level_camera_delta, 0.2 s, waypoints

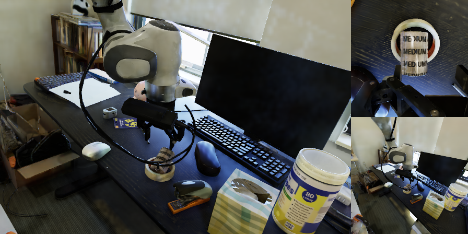R 8 377 598, 8 98 17, -92 0 39, 77. Camera 483, 6 43 90, 99 -15 0

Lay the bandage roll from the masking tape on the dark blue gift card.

R507501503502499499501
